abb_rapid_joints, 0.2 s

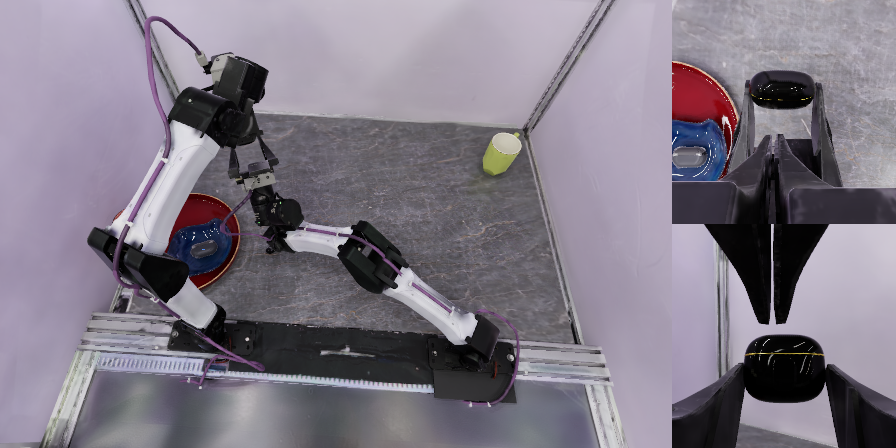R joints 62 160 128 83 27 -32, 386 248 275, 67 29 68, 39 -92 1, 54. L joints -23 90 109 -70 -34 -34, 355 242 329, 71 30 -64, 40 -92 1, 0. Camera -191 6 919, 50 3 -87, 7 -100 1
T_ROB_R: MoveAbsJ [62.5,160.5,128.4,82.6,27.4,-31.6], vmax, fine, tool0;
T_ROB_R: g_MoveTo 54.2;
T_ROB_L: MoveAbsJ [-23.1,89.6,109.2,-69.9,-34.0,-34.1], vmax, fine, tool0;
T_ROB_L: g_MoveTo 0.0;

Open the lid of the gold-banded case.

T_ROB_R: MoveAbsJ [62.5,160.0,127.8,82.5,27.4,-31.2], vmax, fine, tool0;
T_ROB_R: g_MoveTo 12.9;
T_ROB_L: MoveAbsJ [-21.5,89.8,105.6,-64.4,-32.7,-32.2], vmax, fine, tool0;
